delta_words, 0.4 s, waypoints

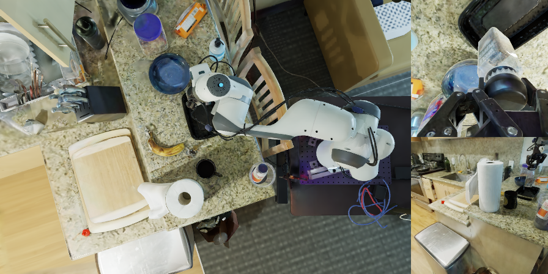R -40 1355 343, -25 95 17, -46 4 -89, 53. Camera 1557, 1 99 12, 100 -1 0

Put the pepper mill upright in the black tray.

R right 18 down 37 away 3 tipnear 2 cw 8 tipleft 1 close 39
